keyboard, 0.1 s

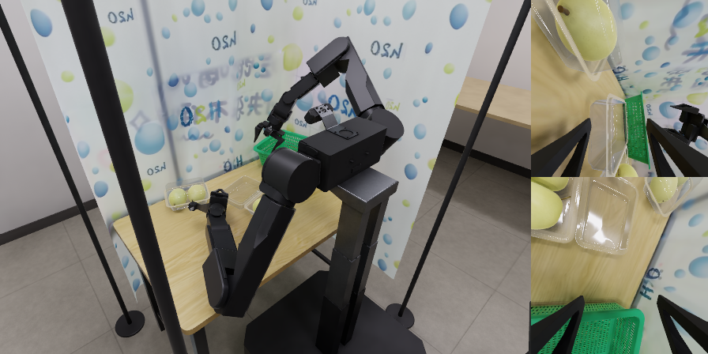R -6 670 1224, -45 89 -11, -85 -39 36, 85. L -185 792 1009, -4 16 99, 19 -97 16, 65. Camera 864, 0 56 83, 100 0 0

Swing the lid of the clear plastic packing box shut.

R> x1
